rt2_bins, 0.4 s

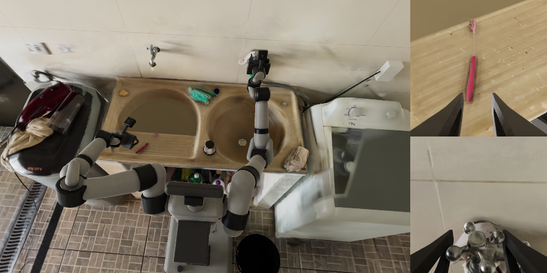R 710 -239 337, 100 5 -3, 5 -100 0, 50. L 328 348 95, 38 -29 -88, -40 -91 13, 29. Camera -200 -42 1182, 47 3 -88, 6 -100 0

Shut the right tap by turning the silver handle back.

0 128 128 128 129 128 119 61 128 128 128 128 128 128 171
